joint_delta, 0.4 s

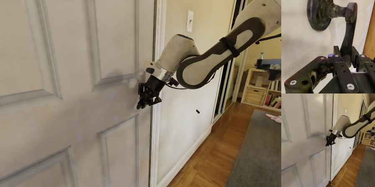R joints -19 50 27 -89 -35 163 -68, 815 73 120, 49 14 -86, -87 2 -50, 22. Camera 406 538 382, 63 -71 -32, -74 -67 0

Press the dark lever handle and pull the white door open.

R662513331552356449572478
